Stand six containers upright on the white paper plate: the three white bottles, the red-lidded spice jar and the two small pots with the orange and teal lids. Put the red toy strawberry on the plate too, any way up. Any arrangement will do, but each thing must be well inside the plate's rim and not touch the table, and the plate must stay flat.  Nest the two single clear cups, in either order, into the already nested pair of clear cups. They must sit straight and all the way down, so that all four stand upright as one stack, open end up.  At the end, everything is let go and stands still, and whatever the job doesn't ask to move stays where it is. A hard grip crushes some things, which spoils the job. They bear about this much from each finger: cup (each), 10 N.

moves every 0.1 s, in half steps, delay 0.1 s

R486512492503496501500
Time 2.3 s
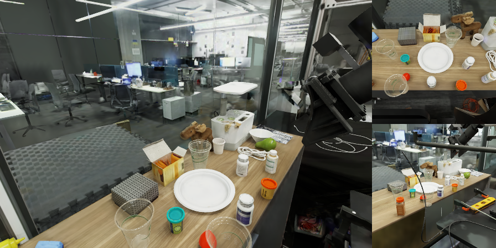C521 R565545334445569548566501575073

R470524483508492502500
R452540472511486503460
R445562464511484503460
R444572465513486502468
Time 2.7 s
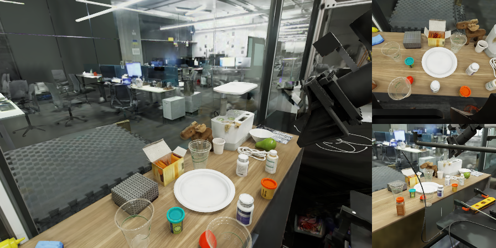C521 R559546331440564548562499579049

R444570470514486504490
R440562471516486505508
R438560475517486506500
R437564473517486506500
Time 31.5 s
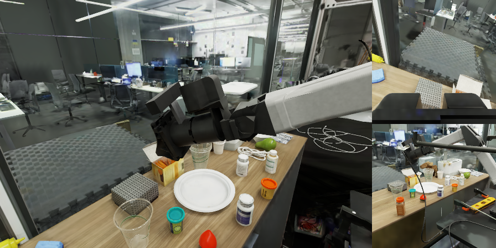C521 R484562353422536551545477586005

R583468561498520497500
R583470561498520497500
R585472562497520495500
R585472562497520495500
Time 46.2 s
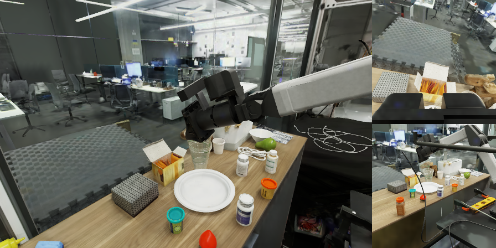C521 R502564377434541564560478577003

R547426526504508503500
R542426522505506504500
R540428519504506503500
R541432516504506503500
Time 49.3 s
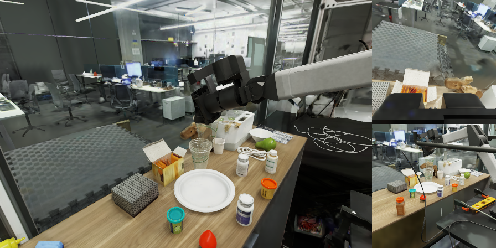C521 R509556392440537571568477570003

R486486586511504512500
R483498572509502511500
R483530551503500505500
R484554537498500501500
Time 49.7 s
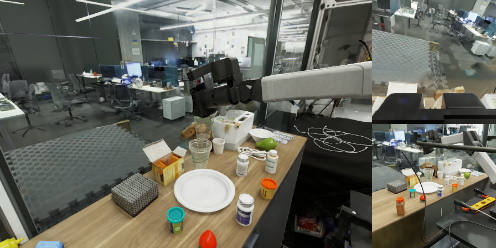C521 R507554405441529575572477565003

R487576526495498496500
R488584520493500495500
R490584519494500497500
R492574518495500498500
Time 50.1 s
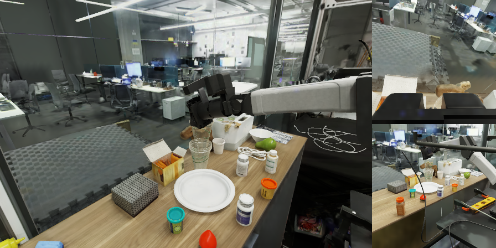C521 R505567408443534574572477566003

R494546517
R494534517500502504500
R492524518503502505500
R492520518504502507500
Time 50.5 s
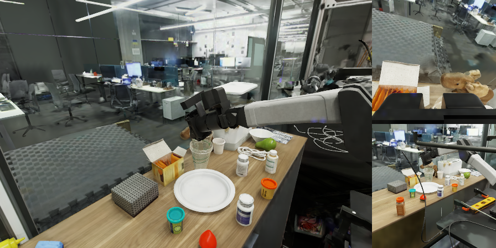C521 R505579408444540573571476567003

R490520519504502507500
R492510518504502507500
R492508518505502509500
R492504518505502509500
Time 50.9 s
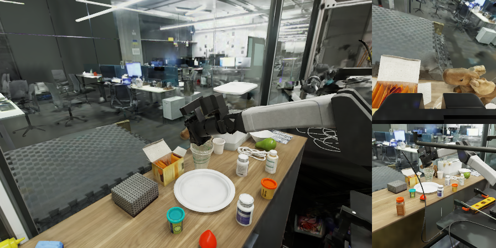C521 R505583408445542572570476567003

R492504518505502509500
R491508517505502509500
R493512516504502507500
R493512516504502507500
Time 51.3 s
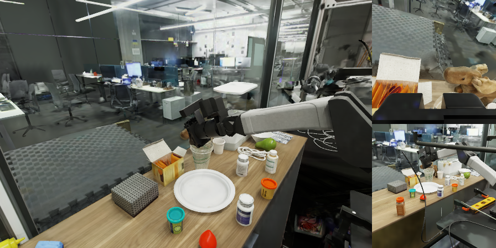C521 R505585408445542572570476567003

R493506516504502507500
R493500516505502509500
R493492516505502509500
R493488516505502509500
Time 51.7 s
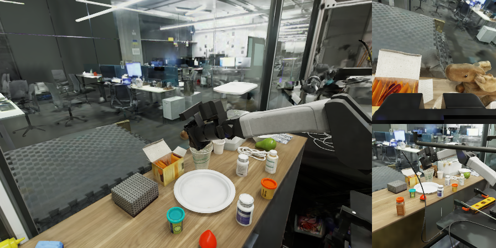C521 R505588408445543572570476567003

R493488516505502509500
R493490516505502509500
R496492514505502509500
R499496510503502505500
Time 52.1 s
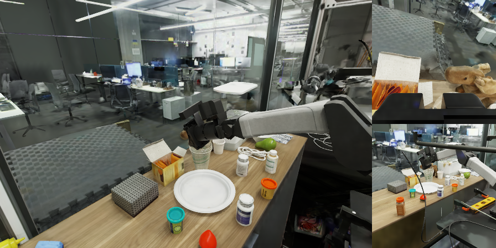C521 R504587409445541573570476567003

R499496507
R501498506
hold
hold
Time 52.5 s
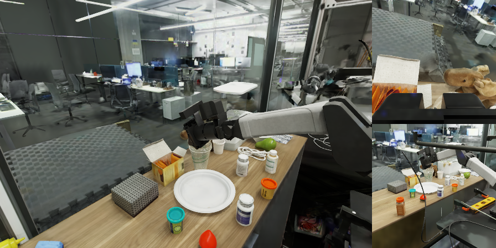C521 R503587410444539573571477566003

hold
hold
hold
hold
hold
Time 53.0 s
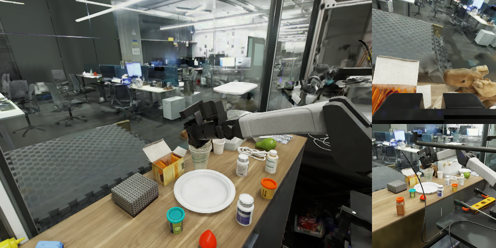C521 R503586411444538574572477566003

R501504497
R502504499
R501504497500500500519
R501504497500500500519
R502504499500500500511
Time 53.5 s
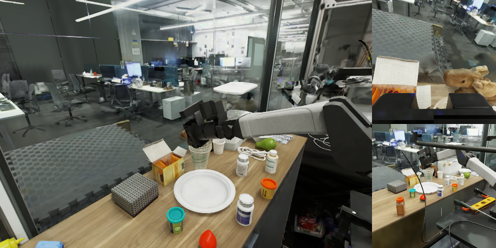C521 R503586411444538574572477566017

R501504497
R503504496
R503506496
R503506496
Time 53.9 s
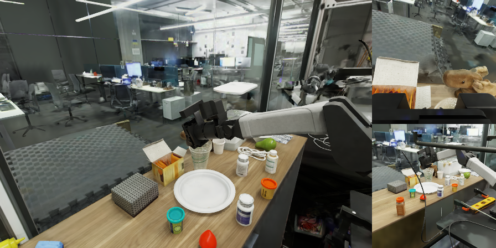C521 R503586411444538574572477566022

R504486495
R504466495
R509438492500500500540
R515408487500500500540
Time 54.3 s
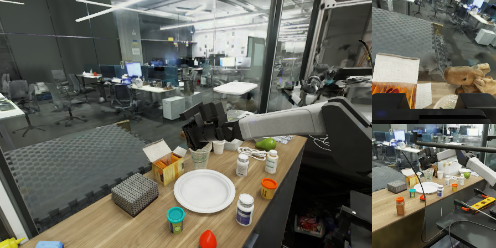C521 R504588410444539573571477566029

R535398480497502499531
R553388475496506500510
R569404475492508502500
R580428478490512503500
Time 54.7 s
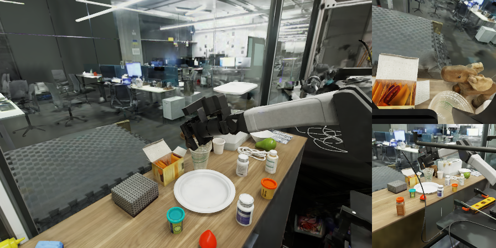C521 R508582408446542573572478566066

R586464482487512501500
R582486484487512501500
R576494485485512502500
R570488486486512503500
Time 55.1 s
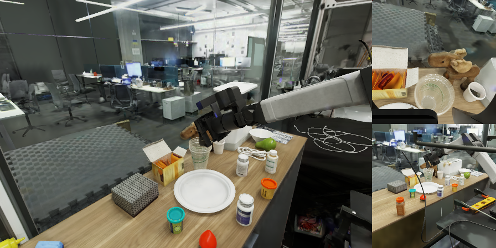C521 R522582405452549573576481563066

R566476491488510507500
R566470491491510508500
R568470494489510509500
R566476495487510510500
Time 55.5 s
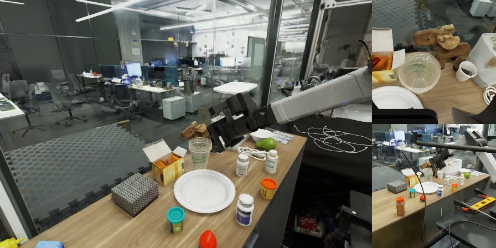C521 R534588403459557571580485558066

R563482497486508508500
R561488494483506507500
R540482489488502507500
R534482488487502505500
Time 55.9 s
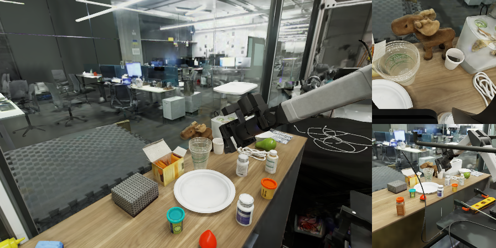C521 R546592405464561570585490552066

R531480485487500505500
R528478484487500505500
R528480484489500504500
R526478485489500504500
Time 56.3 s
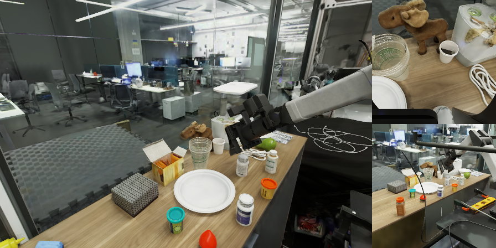C521 R551594406465564568587494550066

R521476484490498503500
R516474484491498505500
R515474485493498504500
R515474485493498504500
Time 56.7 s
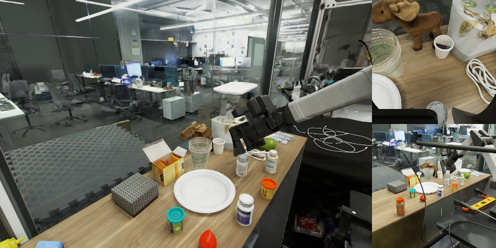C521 R555596406466566567588496548066

R515472487493498504500
R513470486493498504500
R507470484495498503500
R503468485495496503500
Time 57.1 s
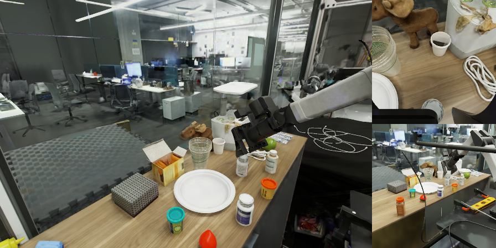C521 R557597406467567566588497547066

R500466484495496503500
R498466485497496502500
R498464485
R497464490
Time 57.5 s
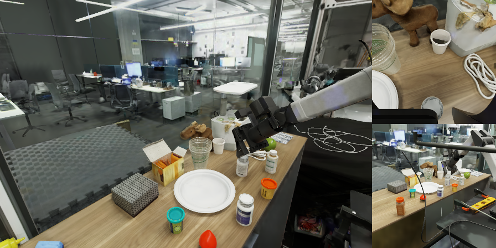C521 R557597405467569565588498547066

R497472495
R498488497
R499504498
R501510497
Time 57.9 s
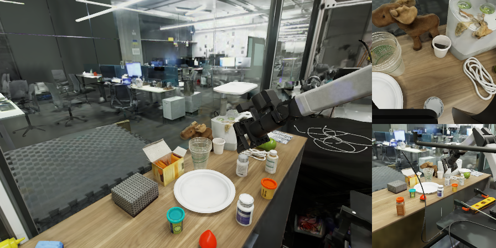C521 R557592404465568565587499548066

R500508500
R499508503
R499506503
R499506503
R499506503
R499506503
R499506503
R499506503
R498516505
R496526509
R496536514
R495544516
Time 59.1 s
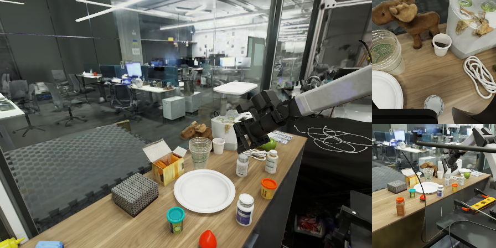C521 R557593404465569564587499549066

R492544518502500503500
R492532523505500504500
R490518524507500505500
R492516523507500505500
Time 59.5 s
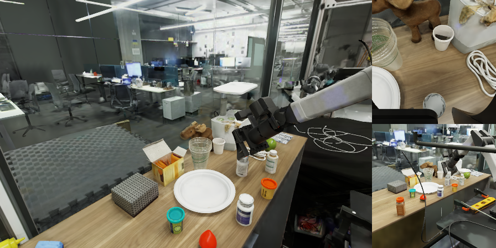C521 R557599404466571562587499549066

R492518523506500503500
R493524520506500503500
R493526520
R494518517
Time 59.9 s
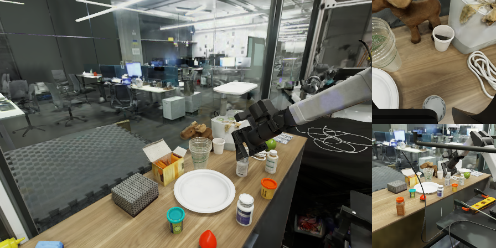C521 R557601405466570563587499549066

R495512516
R495506516505500504500
R494506515
R496508514
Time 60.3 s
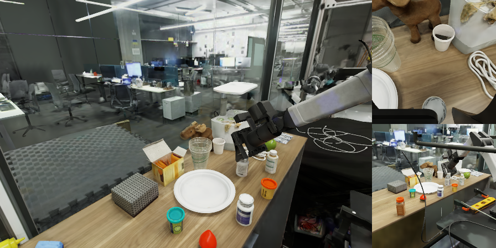C521 R556602405465569563587499549066

R496508514
R496508514
R496504509
R497498506
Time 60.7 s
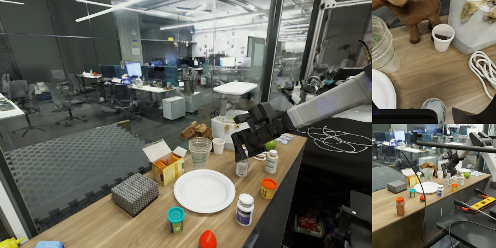C521 R556603406465569563587500549066

R496490505
R496490505
R497492504
R498494501
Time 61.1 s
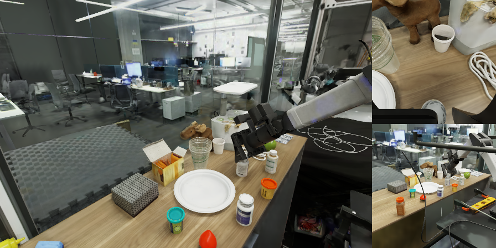C521 R556603407465568564587500549066

hold
hold
hold
R502498499499500498460
R501498497499500498460
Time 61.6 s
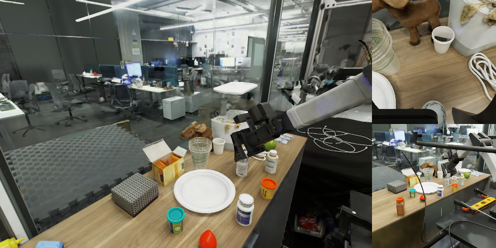C521 R556603407464568564587500549059

R501498497499500498460
R503502496499500498464
R503502496499500498464
R503502496499500498464
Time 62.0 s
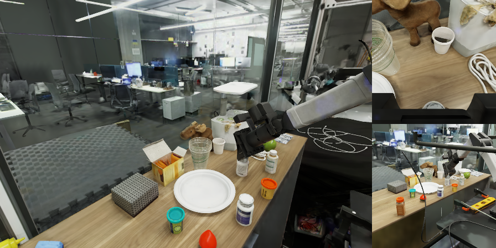C521 R556603407464568564587500549036

R502482492
R505462488
R503434480
R501408474500498500490
R490386469503496501490
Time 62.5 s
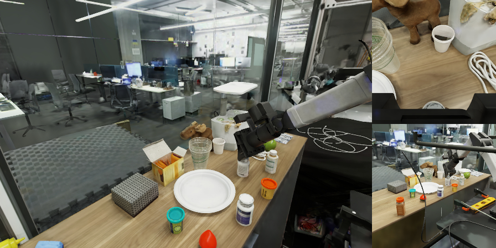C521 R557602406465569563587500549036

R479368471506494503490
R458378466506490503490
R435396458505486502490
R417430450503484501490
